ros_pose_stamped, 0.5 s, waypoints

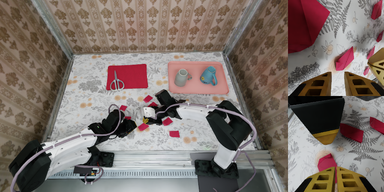R 205 59 53, -20 75 -63, 96 28 3, 0. L 170 119 37, 35 -57 -74, 39 -63 67, 14. Camera -93 20 851, 49 6 -87, 8 -100 -2
right_pose: {position: {x: 0.2055, y: 0.0593, z: 0.0531}, orientation: {x: -0.537, y: -0.727, z: -0.268, w: 0.334}}
right_gripper: {position: 0.0000}
left_pose: {position: {x: 0.1698, y: 0.1186, z: 0.0369}, orientation: {x: 0.898, y: 0.256, z: 0.098, w: 0.344}}
left_gripper: {position: 0.0144}

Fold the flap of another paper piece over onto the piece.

right_pose: {position: {x: 0.2005, y: 0.0536, z: 0.0310}, orientation: {x: -0.560, y: -0.721, z: -0.244, w: 0.327}}
left_pose: {position: {x: 0.1633, y: 0.1203, z: 0.0245}, orientation: {x: 0.903, y: 0.251, z: 0.091, w: 0.337}}
left_gripper: {position: 0.0149}
